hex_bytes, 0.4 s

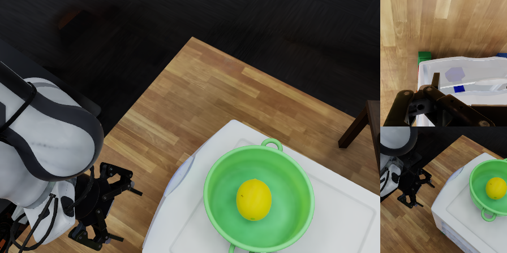R -115 711 192, 55 83 -4, 35 -19 92, 87. Camera 873, 0 88 48, 100 0 0

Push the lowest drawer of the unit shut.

80B8008017F07F57FA009
